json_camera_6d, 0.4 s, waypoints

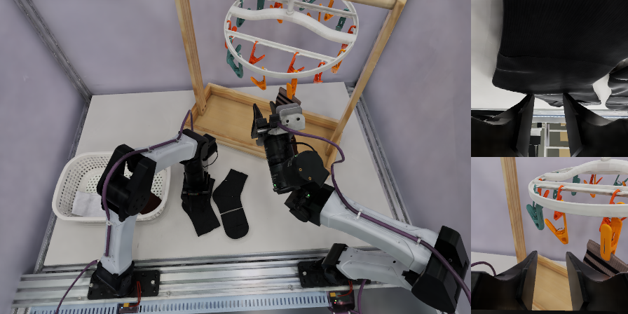R 66 -116 645, -20 -96 20, 98 -19 8, 34. L -127 164 927, 1 77 64, 100 -1 0, 34. Camera 888, -2 -52 -85
{"right": {"position": [0.066, -0.116, 0.645], "rotation": [0.037, -0.216, -0.976, 0.978, -0.192, 0.079], "gripper": 0.034}, "left": {"position": [-0.127, 0.164, 0.927], "rotation": [-0.005, -0.640, 0.768, 1.000, -0.009, -0.001], "gripper": 0.034}}

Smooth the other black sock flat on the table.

{"right": {"position": [0.066, -0.116, 0.645], "rotation": [0.039, -0.220, -0.975, 0.978, -0.190, 0.082], "gripper": 0.035}, "left": {"position": [-0.131, 0.156, 0.939], "rotation": [0.141, -0.635, 0.760, 0.990, 0.112, -0.090], "gripper": 0.033}}
